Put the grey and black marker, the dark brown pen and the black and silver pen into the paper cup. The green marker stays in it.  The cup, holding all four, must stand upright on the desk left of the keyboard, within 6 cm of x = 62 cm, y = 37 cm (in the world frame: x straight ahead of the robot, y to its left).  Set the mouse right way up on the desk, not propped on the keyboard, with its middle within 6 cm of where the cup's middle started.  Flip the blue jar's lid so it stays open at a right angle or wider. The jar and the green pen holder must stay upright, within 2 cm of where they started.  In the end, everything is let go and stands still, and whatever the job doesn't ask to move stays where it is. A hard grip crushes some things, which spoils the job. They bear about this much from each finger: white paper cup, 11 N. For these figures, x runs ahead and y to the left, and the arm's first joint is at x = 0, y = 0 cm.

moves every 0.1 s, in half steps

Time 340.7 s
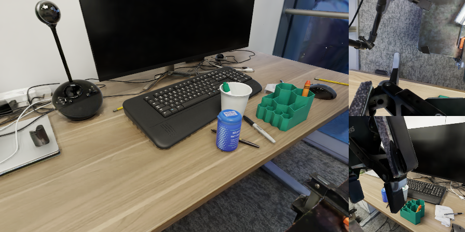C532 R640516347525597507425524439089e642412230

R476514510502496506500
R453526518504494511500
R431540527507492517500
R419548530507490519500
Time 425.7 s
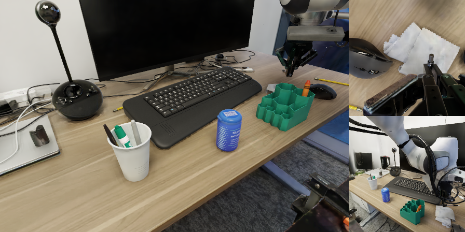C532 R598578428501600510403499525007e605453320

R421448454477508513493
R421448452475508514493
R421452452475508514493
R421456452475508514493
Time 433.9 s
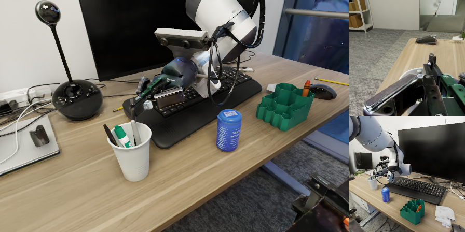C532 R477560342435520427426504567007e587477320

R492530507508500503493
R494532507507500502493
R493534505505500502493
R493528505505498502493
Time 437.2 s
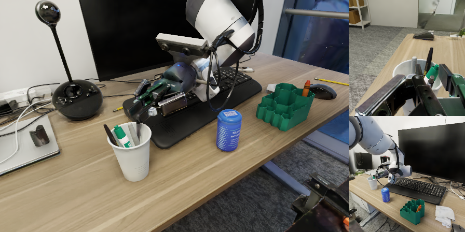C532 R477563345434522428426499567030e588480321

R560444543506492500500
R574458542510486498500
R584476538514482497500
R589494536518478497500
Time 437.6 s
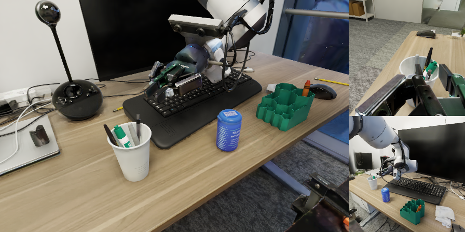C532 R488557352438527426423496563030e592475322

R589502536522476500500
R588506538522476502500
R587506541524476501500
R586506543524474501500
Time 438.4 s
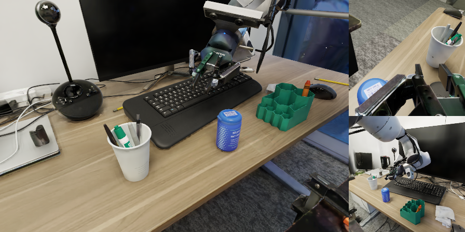C532 R514559365454546424411482543030e598473324

R585504542524472501500
R585504542523474499500
R585504542523474499500
R585502542523474499540
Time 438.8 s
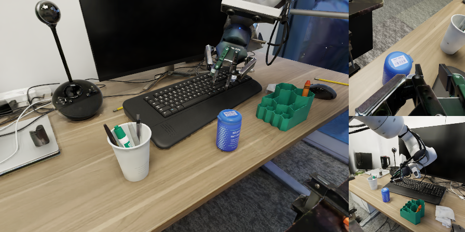C532 R527561372463556426407477530032e600471325

R585500542523472499540
R585500542523472499540
R585500542522472500540
R585500542522474502537
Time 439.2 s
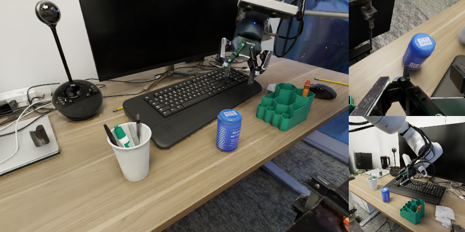C532 R541562379471566430405474515065e602469325

R585500542522474502528e515482500
R585502542524474501519
R583504540524476501510
R582506539524476501500
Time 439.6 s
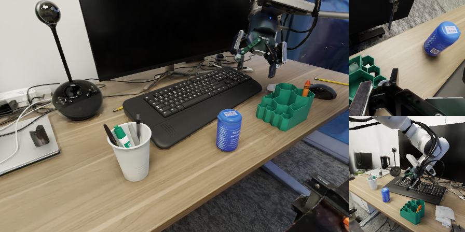C532 R554562386479574436404473500089e605466325

R583506536523476499500
R583506536525476499500
R583506536526476500500
R583506536526476500500
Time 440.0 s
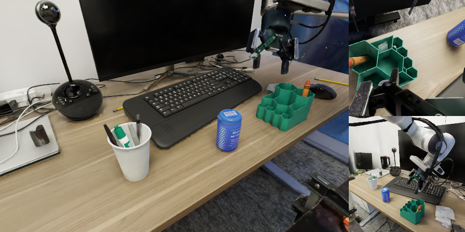C532 R567563393486582445405474486089e608461324

R583506536524476501500
R583508536524476501500
R583510536524476501500
R583514536523476499500
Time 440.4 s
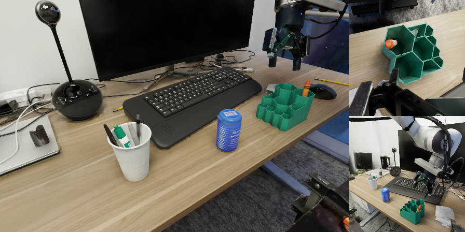C532 R580565400491589455407476472089e610456323

R580514535523476499500
R579516536523478499500
R579518536524478501500
R579520536524476501500
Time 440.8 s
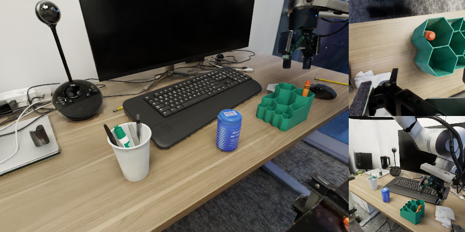C532 R593568406495594466411481459089e613453322

R581520537524476501500
R579520537524476501500
R579520537524476501500
R577522538526476500500
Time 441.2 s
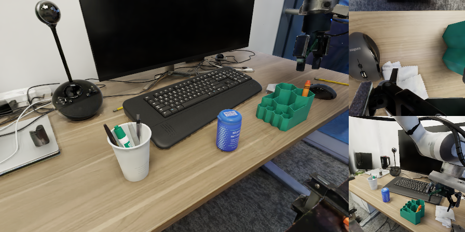C532 R606572413498597478416486447089e617450322

R577522538525476499500
R553514524517484500500
R547512522514484499500
R542510524514486499500
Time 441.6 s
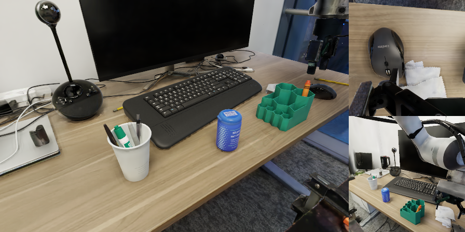C532 R615575417499599488421492439089e620449322

R543510526514486499500
R531506520511490500500e518500502
R528506517509490501500e518500502
R522504517509490501500
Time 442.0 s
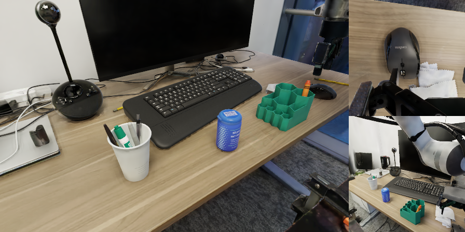C532 R621577420500600493424496435089e622449322

R517504517507492502500
R515504516507492502500
R512504515507494502500
R510504515507494502500
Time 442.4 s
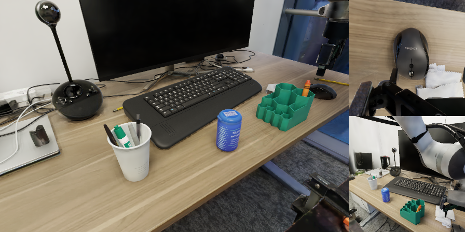C532 R625577422500600497426498432089e624449322

R510504513504494500500
R510504513504494500500
R504504511504494500500
R502504510
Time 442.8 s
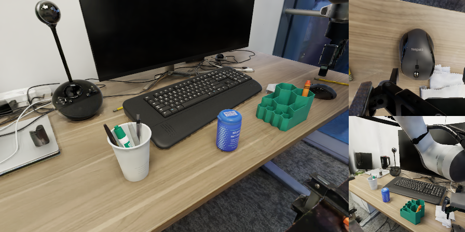C532 R627578423501600499428500431089e625449322

R498502507
R496502506
R494500507
R494500507
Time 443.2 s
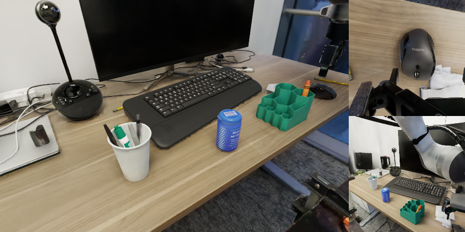C532 R627578423501600500429500430089e625449322

R496500506
R498500507
R500500506
R502500506
R500500506
R500500504
R500500504
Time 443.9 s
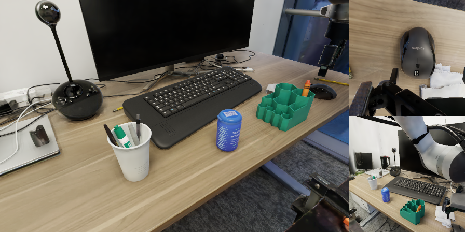C532 R626578423500600500429500430089e625449322

hold
hold
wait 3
R509528505
R519550510
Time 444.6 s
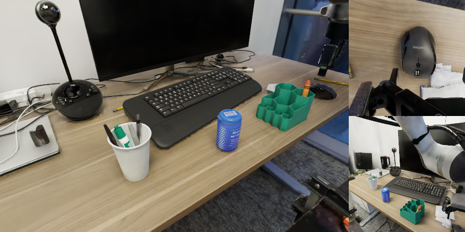C532 R627579423500600500429500430089e625450322

R517550510
R513558512
R508554514
R501550514
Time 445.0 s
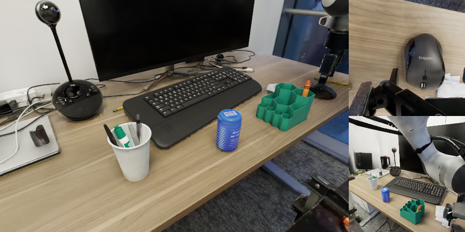C532 R629586423501600499429500430089e626455325

R499536513
R498530512
R498526512
R497524510
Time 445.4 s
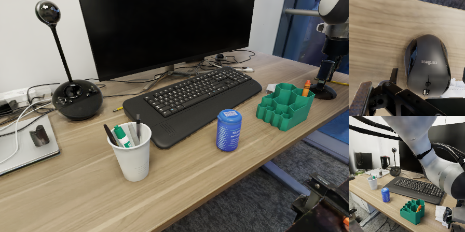C532 R629591424501600499429500430089e626458327

R499524509
R499524509
R498524507
R497524508
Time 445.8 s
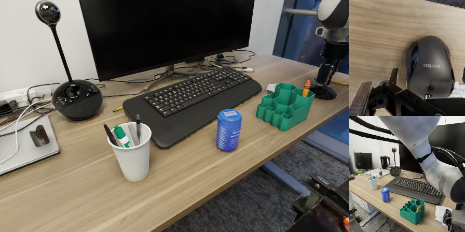C532 R629594424501600499429500430089e626460327

R497518508
R497512508
R499506509
R498502507
